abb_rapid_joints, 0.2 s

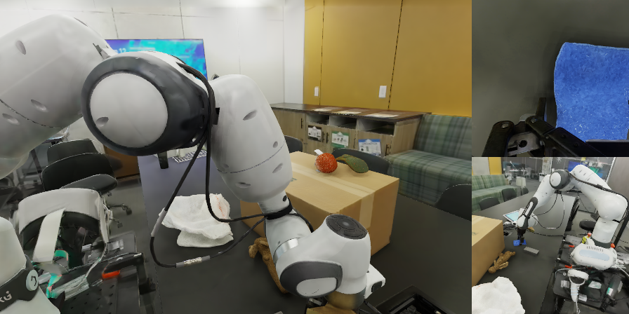R joints -21 63 7 -96 0 164 -60, 624 -144 8, 10 8 -99, -66 75 0, 84. Camera 279 -438 607, 35 89 -30, 92 -38 -7
MoveAbsJ [-21.3,62.9,7.1,-96.4,0.0,164.0,-59.6], vmax, fine, tool0;
g_MoveTo 84.3;

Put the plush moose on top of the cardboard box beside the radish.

MoveAbsJ [-21.5,53.6,7.6,-104.6,-0.1,163.0,-59.2], vmax, fine, tool0;
g_MoveTo 84.6;
